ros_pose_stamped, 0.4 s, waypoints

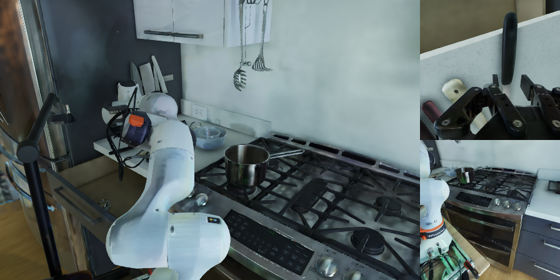R 868 -122 52, 39 0 -92, 92 8 38, 39. Camera -466 156 645, 80 -44 -41, -48 -88 0
pose: {position: {x: 0.8680, y: -0.1221, z: 0.0524}, orientation: {x: 0.663, y: 0.722, z: 0.133, w: 0.144}}
gripper: {position: 0.0392}

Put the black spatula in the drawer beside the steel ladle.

pose: {position: {x: 0.8875, y: -0.1245, z: 0.0110}, orientation: {x: 0.660, y: 0.724, z: 0.133, w: 0.151}}
gripper: {position: 0.0393}
